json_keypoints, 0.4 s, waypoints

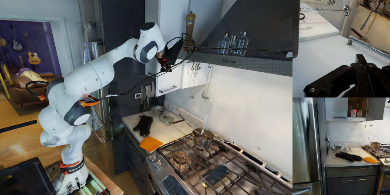R 571 -309 693, 72 5 -69, -69 -2 -72, 0. Camera -207 -775 867, 70 60 -38, 65 -76 0
{"arm": {"points": [484.5, -314.7, 775.9, 577.9, -308.5, 700.1, 564.0, -309.0, 685.7]}}

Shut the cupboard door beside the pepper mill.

{"arm": {"points": [486.6, -306.8, 784.3, 581.0, -303.4, 709.6, 567.0, -304.1, 694.7]}}
